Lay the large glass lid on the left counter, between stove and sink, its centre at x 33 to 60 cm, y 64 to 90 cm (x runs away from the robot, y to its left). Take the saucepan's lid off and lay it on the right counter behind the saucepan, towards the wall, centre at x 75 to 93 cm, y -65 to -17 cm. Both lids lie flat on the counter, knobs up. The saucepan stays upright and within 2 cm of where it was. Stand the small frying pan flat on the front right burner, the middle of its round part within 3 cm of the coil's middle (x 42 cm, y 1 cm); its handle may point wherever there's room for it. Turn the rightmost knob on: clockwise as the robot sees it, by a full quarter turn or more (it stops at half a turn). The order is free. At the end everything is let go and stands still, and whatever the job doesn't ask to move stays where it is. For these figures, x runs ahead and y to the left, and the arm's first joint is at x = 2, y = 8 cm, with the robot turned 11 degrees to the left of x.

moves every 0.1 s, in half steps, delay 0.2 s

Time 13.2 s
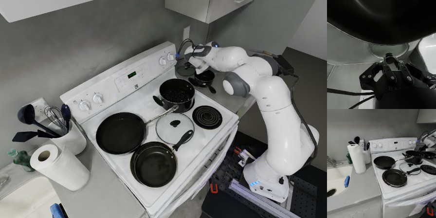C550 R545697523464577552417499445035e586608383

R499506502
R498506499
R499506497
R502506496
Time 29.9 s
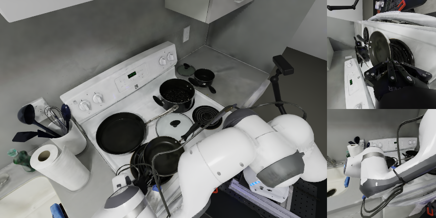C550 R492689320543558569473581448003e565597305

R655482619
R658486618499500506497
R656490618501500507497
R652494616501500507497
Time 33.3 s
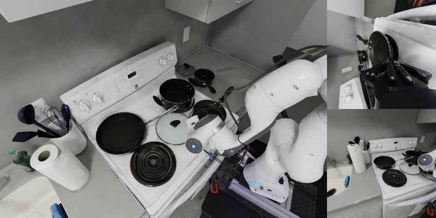C550 R560700388537559572477580445004e611568329

R503502499500500500516
hold
hold
hold
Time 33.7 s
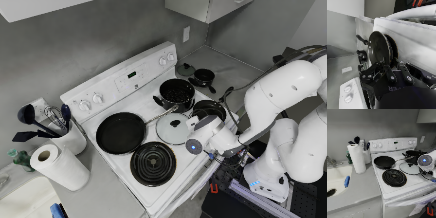C550 R560700388537559572477581446033e611568328

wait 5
R497492492
R493484483
R478466463493498501500
R463448444487496503500
R448436443467488508500
R441428453449478513500
R434428472433470523500
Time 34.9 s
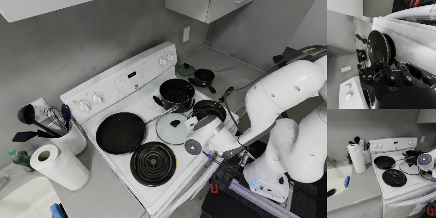C550 R555698384535563570476578442033e615567328

R430430488425468534500
R427434499426466546533
R421440506430466555533
R421450506441468565530
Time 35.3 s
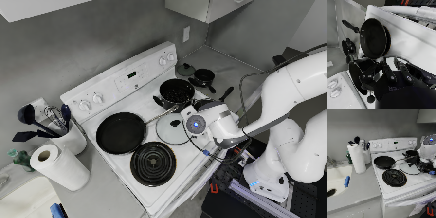C550 R543690382515587547478550416035e630567330

R420460503449472571518
R426476497458478571505
R429486490465482570500
R439500483473486554500
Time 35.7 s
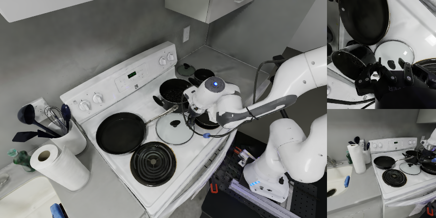C550 R530684387477595522479517404066e641569335

R450512480480490541500
R462514481488492525500
R470514485493494514500
R479508492497496505500
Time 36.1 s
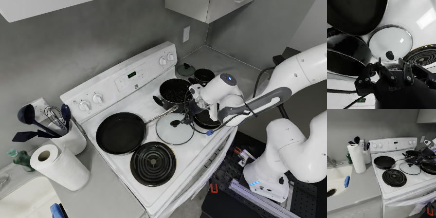C550 R523685386453588511481502402066e643571342

R486504497
R489502499
R490502502
R490502502
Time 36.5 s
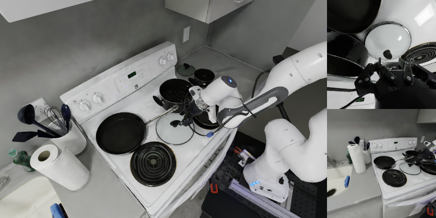C550 R521686385451587509482500402066e642571345

R490502502
R492502503
R494500504
R496498504
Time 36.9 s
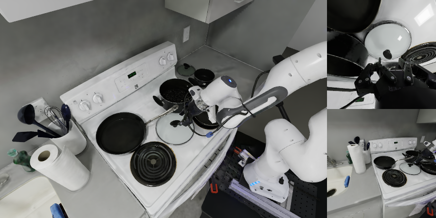C550 R521686384451587508483500402066e641571345

R496498504
R498498504
hold
hold
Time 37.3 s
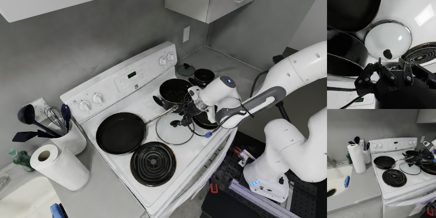C550 R520686385451587509483500401066e640571345

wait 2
R502504501498498499500
R501508503
R498518504498490499500
R496524504500486500500
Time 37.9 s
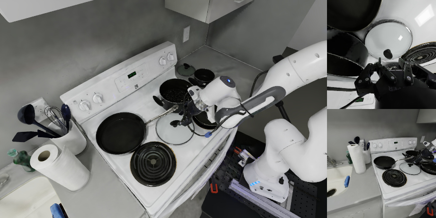C550 R520687385451587509483500401066e640571346

R487536505499486502500
R476544504499488502500
R472546502500492500500
R471542504
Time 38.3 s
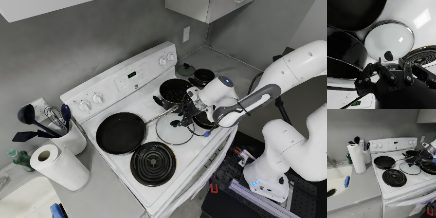C550 R519692386450586504490499400066e637572351

R478530505
R485520504
R494512504
R498506504
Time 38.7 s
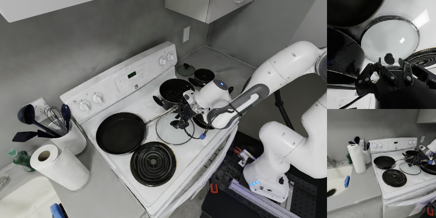C550 R516697386450587503492499400066e630573355

hold
hold
hold
hold
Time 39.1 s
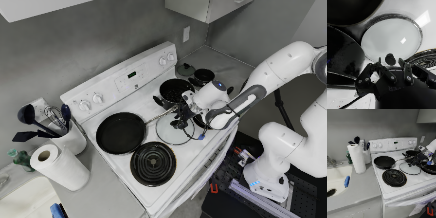C550 R515698387451587504492500400066e628573355

hold
hold
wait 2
R501500498499500502460
R501500498500500500460
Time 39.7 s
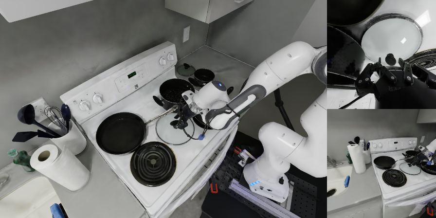C550 R515698387451587504492500400066e628573355

R502500496500500500460
R502502496500500500460
R502502496500500500461
R502502496500500500461
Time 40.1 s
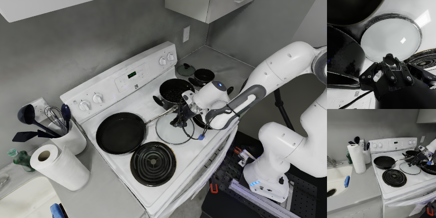C550 R515698387450587504492500400039e628573355

R502502496500500500461
hold
hold
hold
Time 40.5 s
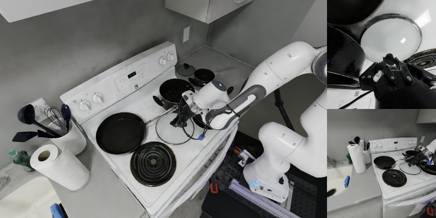C550 R515698387450587504492500400039e628573355

hold
R503500495
R503500490
R506496479
R511494470
R512490466
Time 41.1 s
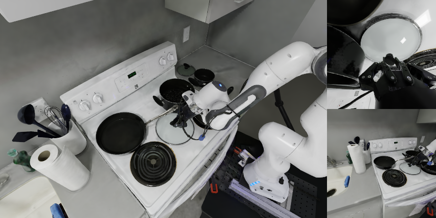C550 R515698386450586504493500400039e628573355

R512488466
R509486478
R504486487499506502490
R501486498499506502490
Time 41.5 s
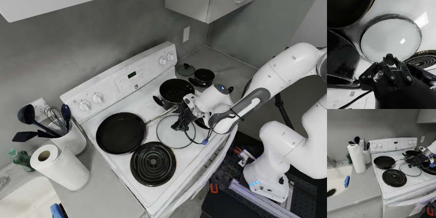C550 R517697380451587503494500400038e630572352

R498486504
R496486507
R495486506
R494486508
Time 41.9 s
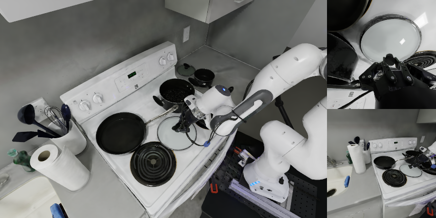C550 R518697378451587503494500400037e630571351

R494486508
R495486506
R495488506
R495488506
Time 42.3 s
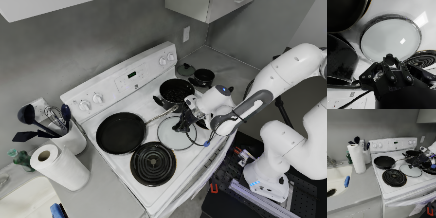C550 R518697378451587503492499400037e630571350

R494490504
R494492504
R492492503
R495494502
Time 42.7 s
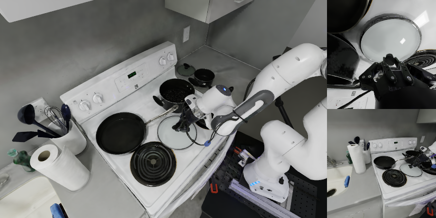C550 R518697379451587504491500400037e631571350

R495494502
R496496500
R496498498
hold
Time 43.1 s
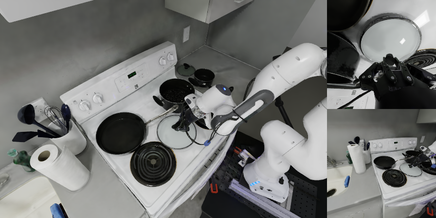C550 R517696379450587505491500400037e631571350

R500500496
R500500496
R498496495
R499492493
R497482487
R497474483
R497464479
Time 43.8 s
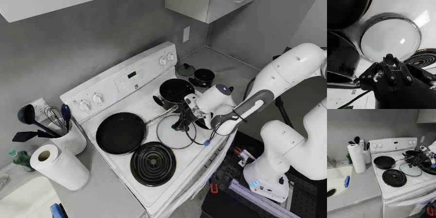C550 R517695379450587504492500400037e631571349

R498460472
R497456461
R495456451
R498460450
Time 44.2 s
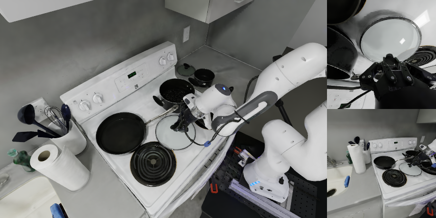C550 R515691375451587505492501400037e633570346

R501468453
R507478463
R512486472
R515494483
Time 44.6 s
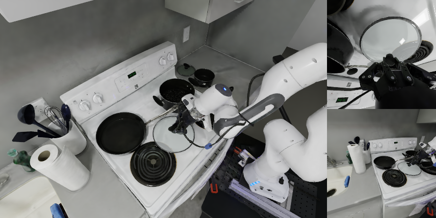C550 R512686368450587505492501400037e635569343

R517498488
R518500491
R518500491
R518500491
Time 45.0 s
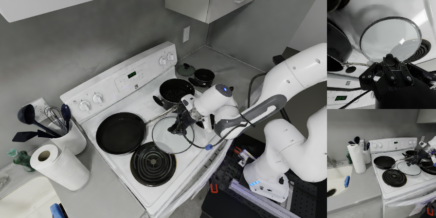C550 R511685367450586505492501400037e636569342

R516500490
R512498490
R507498495
hold
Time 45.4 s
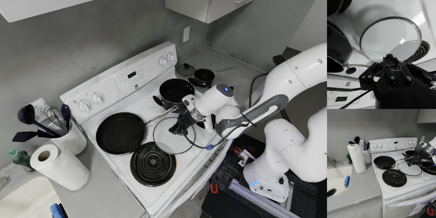C550 R513685367450587504492500400037e638570342

hold
hold
R496504503
R496504503
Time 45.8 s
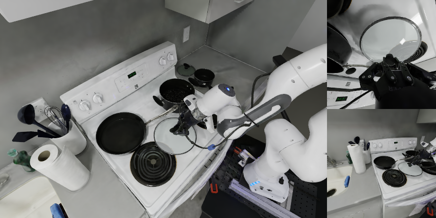C550 R514684366450587503492499400037e639570342

R494500495
R493496488
R482482464
R474472445
R454460417
R440450396500498500490
R420450382
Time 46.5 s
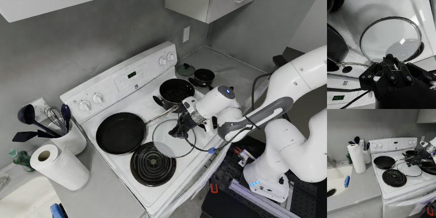C550 R511682358450587503492499400037e639569340

R406456375
R390470374
R375488373
R358510376
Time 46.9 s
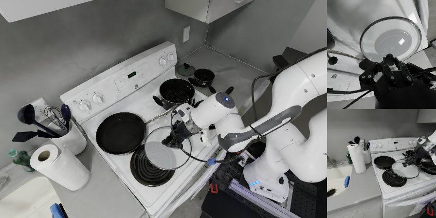C550 R501672339448586503493499400037e635568335

R345526376501500494490
R338540377499500493490
R333548377499500493490
R332556379498500495490
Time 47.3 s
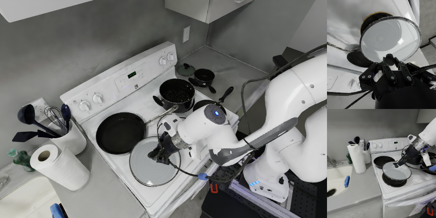C550 R484669321448585503494500400037e621567328

R331562381
R332570383
R334578384
R338588386
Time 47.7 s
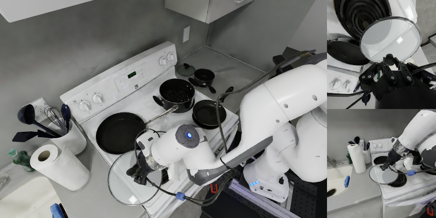C550 R463672305448586503495500400037e600571321

R341598388
R361608402
R380616414
R417616439
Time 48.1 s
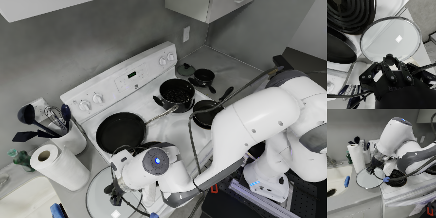C550 R443679290449586503495500400037e581580313

R444612459
R469594473
R483578480
R489558481
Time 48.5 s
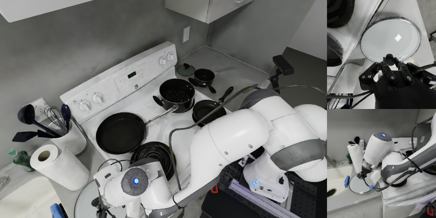C550 R434691285450586503494501400037e570590309

R491548482
R491542482
R493542483
R493544483
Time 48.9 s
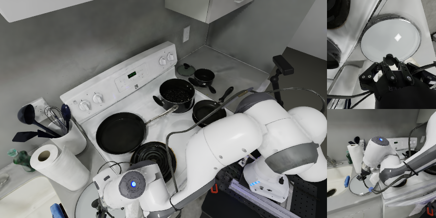C550 R433692285450587504494501400037e568592308

R495546484
R494542486
R492532489
R493518496
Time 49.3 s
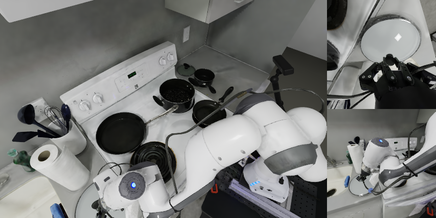C550 R433696283450587503493499400037e567593307

R500500500
R500500500500500500490
hold
hold
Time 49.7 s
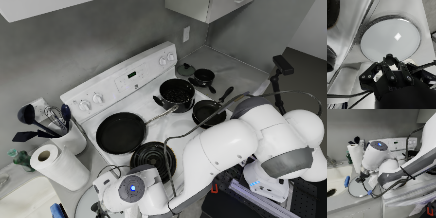C550 R432697282450586502494499400037e566594306

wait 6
R502500501500500500521
R502500501500500500521
R502500501500500500521
R505504503501500498513
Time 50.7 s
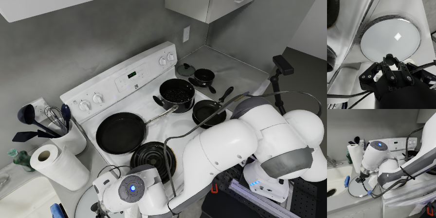C550 R431696282449586502494499400044e566594306

R511510505
R511512505
R511512505
R511510505
R509508504
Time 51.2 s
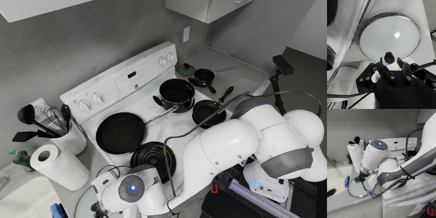C550 R431695281448586502494499400057e566594306

R507504504
R504502502
R508490502
R513478502
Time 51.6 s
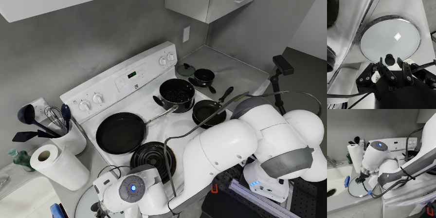C550 R432697282449586502494499400057e566594306

R521466506
R530456511498502499500
R545448531496504500500
R557442551493506501500
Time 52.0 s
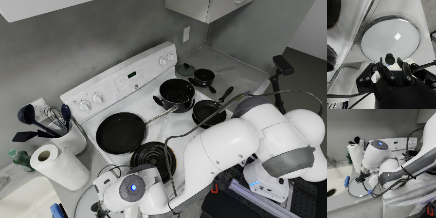C550 R433694282449586502494499400057e568592307

R575438588488512501500
R588434615484516501500
R596434635480518504482
R602436642479516505482
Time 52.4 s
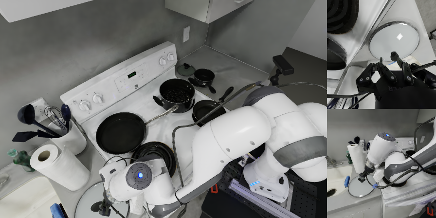C550 R438688291450586502489496401057e574586311

R602440642481514506484
R601442644485514508500
R597444642487514509500
R593446642488514510500
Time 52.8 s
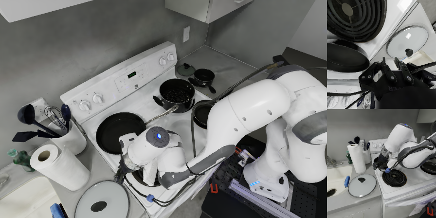C550 R453679317449586500476486404039e588575321

R587448644492514512500
R584448646496514512500
R582448650498514513500
R581448652499514511500
